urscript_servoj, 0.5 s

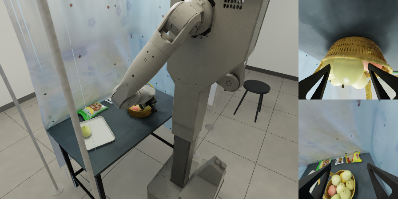R joints 30 7 -8 127 -15 -28 1, 446 -255 407, 94 -3 -34, -14 -94 -31, 89. L joints 29 31 -90 -87 -99 -12 36, 377 -38 95, 38 -32 -87, 38 91 -18, 89. Torso joints -30. Base. Camera -371 950 1003, 49 -67 -56, -81 -59 0
servoj([0.5231, 0.1306, -0.1400, 2.2089, -0.2624, -0.4814, 0.0151]) # right
rq_move(2) # right
servoj([0.5059, 0.5337, -1.5744, -1.5203, -1.7248, -0.2060, 0.6283]) # left
rq_move(3) # left
set_torso([-0.030])
set_base([0.000, 0.000, 0.0000])

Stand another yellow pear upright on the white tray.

servoj([0.4963, 0.5062, -1.5522, -1.4717, -1.7451, -0.2101, 0.6034]) # left
rq_move(0) # left
set_base([0.000, 0.000, -0.0002])
